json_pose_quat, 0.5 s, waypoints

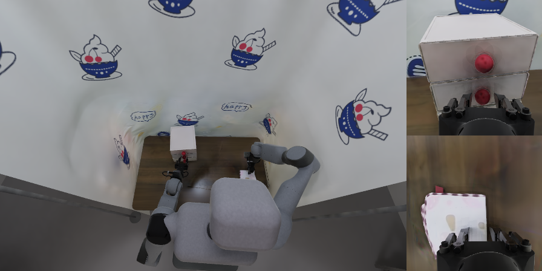R 418 -287 18, -20 -1 -98, 98 2 -20, 40. L 462 211 122, 88 -7 -47, -7 -100 1, 43. Camera -10 60 1362, 47 2 -88, 6 -100 2
{"right": {"position": [0.418, -0.287, 0.018], "rotation": [0.070, -0.697, -0.710, 0.073], "gripper": 0.040}, "left": {"position": [0.462, 0.211, 0.122], "rotation": [0.022, 0.857, -0.029, 0.513], "gripper": 0.043}}

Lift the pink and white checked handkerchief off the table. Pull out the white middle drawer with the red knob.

{"right": {"position": [0.421, -0.286, 0.018], "rotation": [0.070, -0.696, -0.711, 0.072], "gripper": 0.000}, "left": {"position": [0.463, 0.212, 0.121], "rotation": [0.021, 0.858, -0.030, 0.512], "gripper": 0.018}}
